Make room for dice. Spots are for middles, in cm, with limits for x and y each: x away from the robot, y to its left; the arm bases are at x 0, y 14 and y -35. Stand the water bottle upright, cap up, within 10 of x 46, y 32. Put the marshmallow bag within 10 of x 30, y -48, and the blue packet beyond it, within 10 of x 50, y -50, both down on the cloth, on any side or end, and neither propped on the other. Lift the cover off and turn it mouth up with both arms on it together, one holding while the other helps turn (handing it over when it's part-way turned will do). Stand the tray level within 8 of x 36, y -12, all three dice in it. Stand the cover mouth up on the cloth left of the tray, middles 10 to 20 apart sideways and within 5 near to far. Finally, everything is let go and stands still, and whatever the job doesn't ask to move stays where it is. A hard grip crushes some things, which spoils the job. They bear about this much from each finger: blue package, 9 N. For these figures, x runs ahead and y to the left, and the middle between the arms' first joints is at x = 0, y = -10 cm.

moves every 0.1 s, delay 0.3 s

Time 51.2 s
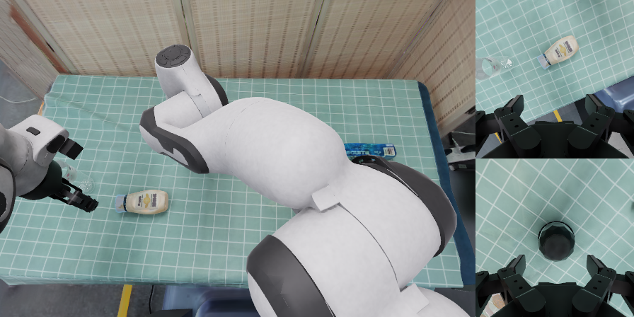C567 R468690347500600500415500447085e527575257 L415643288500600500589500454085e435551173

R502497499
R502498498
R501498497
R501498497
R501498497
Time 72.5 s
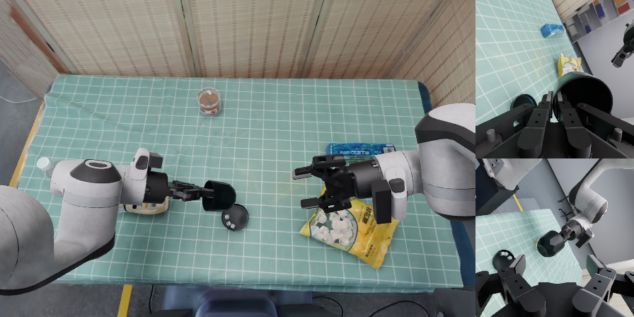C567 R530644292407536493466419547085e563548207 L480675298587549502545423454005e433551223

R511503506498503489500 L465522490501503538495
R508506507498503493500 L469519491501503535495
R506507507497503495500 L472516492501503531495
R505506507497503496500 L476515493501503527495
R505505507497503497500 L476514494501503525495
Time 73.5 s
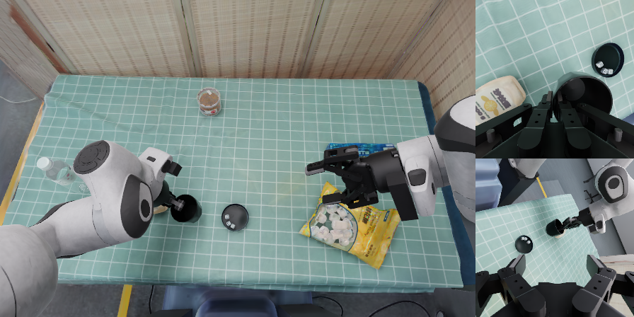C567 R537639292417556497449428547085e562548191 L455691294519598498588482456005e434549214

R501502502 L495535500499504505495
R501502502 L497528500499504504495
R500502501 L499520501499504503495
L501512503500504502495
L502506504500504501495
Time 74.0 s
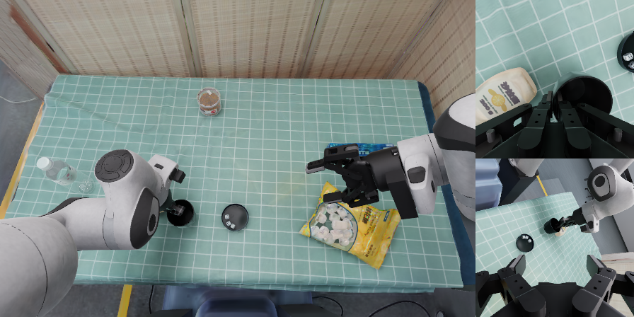C567 R537639293418557497449429548085e561548192 L450699293507600498590493456005e436550220

L503503505500503501495
L503503505500503501495
L503503505500503501495
L503503505500503501495
L502503504500503501495
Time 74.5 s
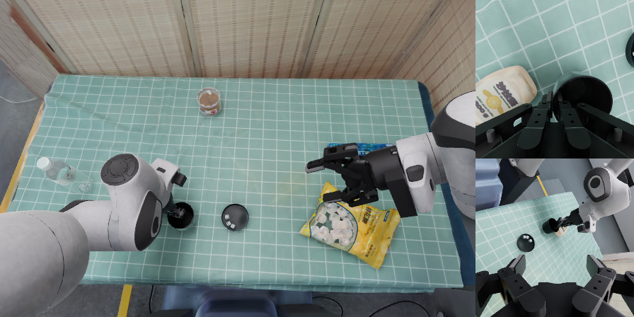C567 R538640293418557496448429549085e562548193 L450703292505600497590494456005e437551223

L500503504
L499503503
L498503502
hold
hold
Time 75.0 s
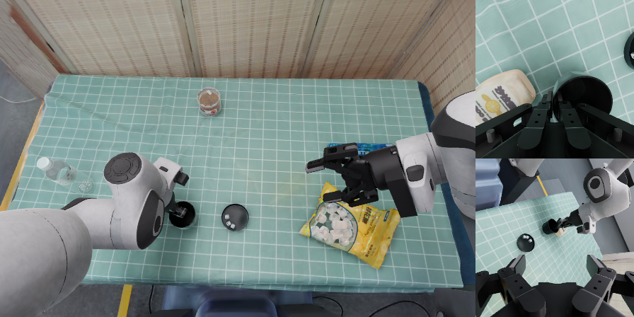C567 R538640293418557496448429549085e562548193 L451703293505600498589495454005e438551224

hold
L500498499
L500498499
L500498499
L500498499
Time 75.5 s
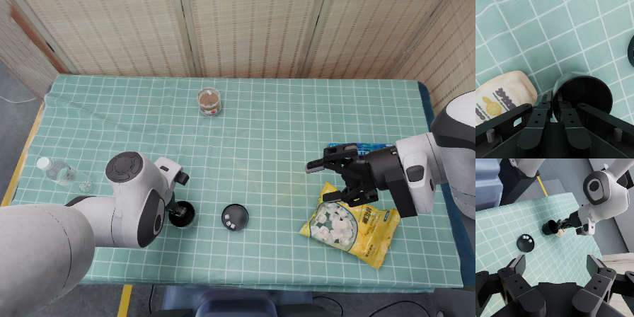C567 R537640293418557496448429548085e562548193 L450704294504600497589495454005e438552225

L500498499
L500498499
L500498499
L500498499
L500498499
L500498499
L500498499
L500498499
L500498499
L500498499500500499535
L500498499500500499535
L500498499500500499535
L500498499500500499524
L500488498500500500512
L500479497
L498461496
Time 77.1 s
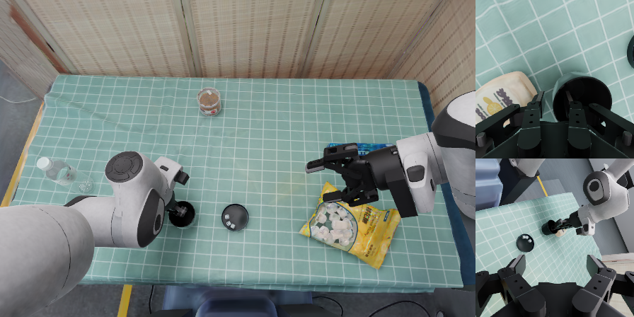C567 R537640293418557496448429548085e562548193 L450703294504600498589495454033e438552224

L496445495
L489435495
L483431495
L481440496
L481451496
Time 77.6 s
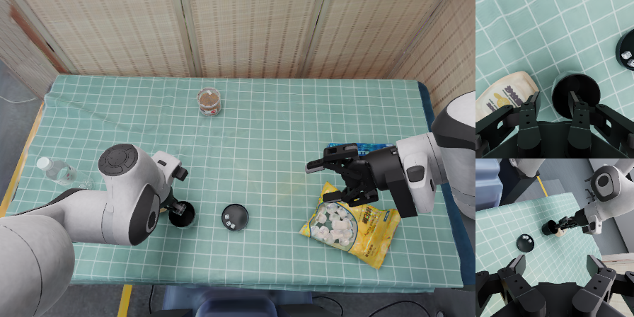C567 R537640293418557496448429548085e562548193 L451694295505600498587495452040e435549216

L486468497
L491481497498498501500
L495493499498498502500
L496499500498499502500
L497501500498499502500
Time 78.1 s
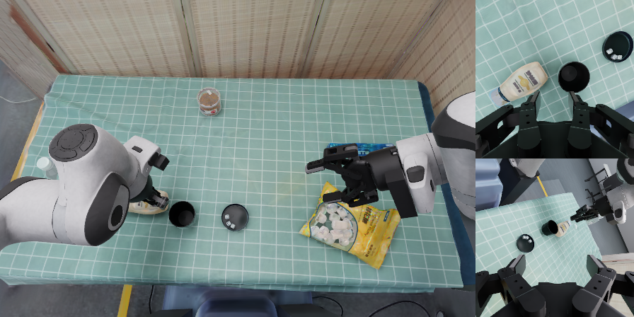C567 R537640293418557496448429548085e562548193 L445673294506600499588494452040e428547196

L497501500497499502500
L497501500497499502500
L497501500498499502500
L498501502
L499501503
L500501502
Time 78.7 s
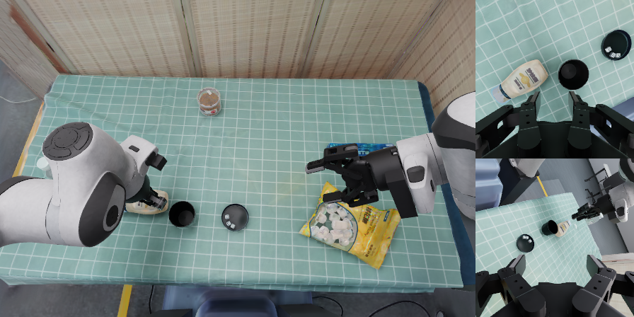C567 R537640293418557496448429548085e562548193 L445672293506600499588494452040e428547193

L501502502
L501502502
L501503501
L501503501
L501503501
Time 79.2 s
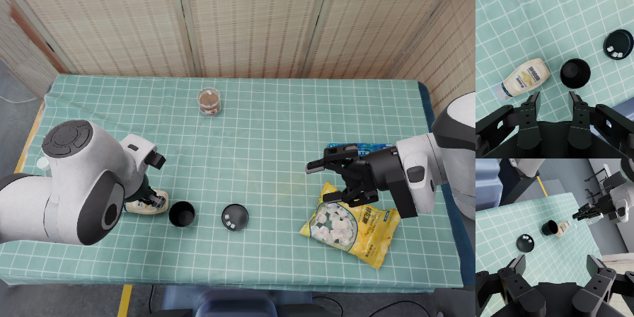C567 R537640293418557496448429548085e562548193 L444671293505600498588495453040e427547194

L502502501
L502501501
hold
hold
hold
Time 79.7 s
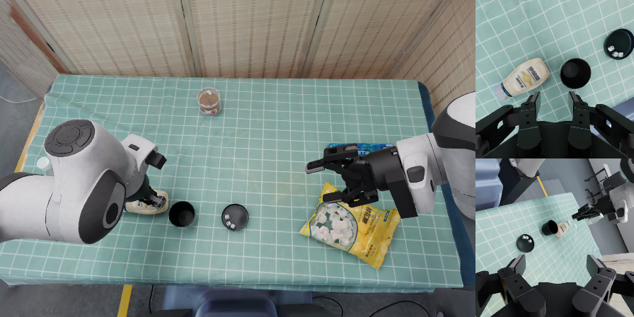C567 R537640293418557496448429548085e562548193 L444672293504600497588495453040e428547194

hold
hold
hold
hold
hold
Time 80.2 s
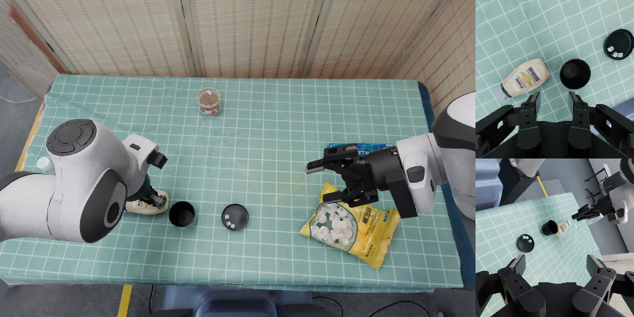C567 R537640293418557496448429548085e562548193 L444672293504600497588495453040e428547195

hold
hold
hold
hold
hold
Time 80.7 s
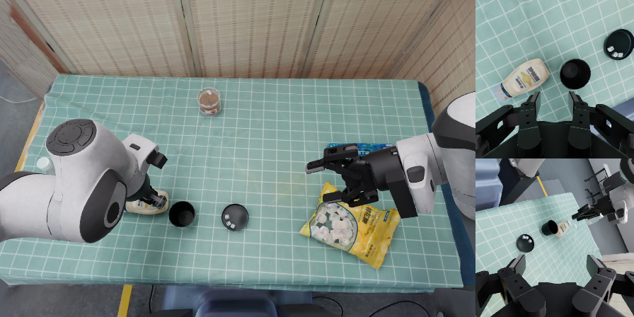C567 R537640293418557496449429548085e562548193 L444672293504600497588495453040e428547195

hold
hold
hold
hold
hold
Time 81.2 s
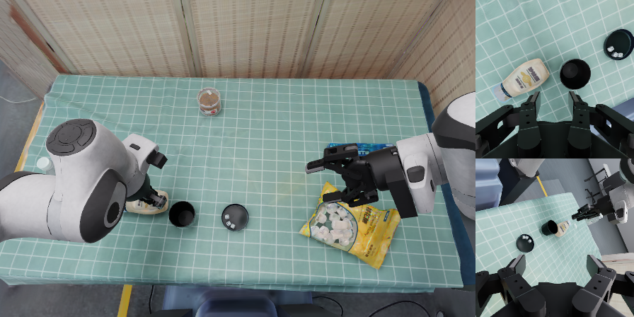C567 R537640293418557496449429548085e562548193 L444672293504600497588495453040e428547195

done
